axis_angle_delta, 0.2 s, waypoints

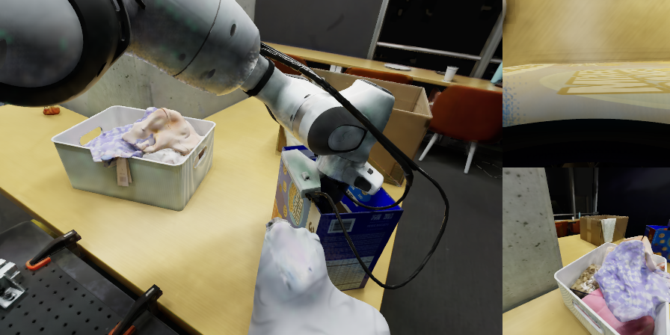R 655 -299 78, -13 14 -98, 72 69 0, 53. Camera 173 -424 544, 72 43 -54, 55 -83 7

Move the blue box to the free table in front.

position: 0.4 -0.5 9.8; rotation: -0.75 -0.66 0.00 5.5; gripper: 5.3
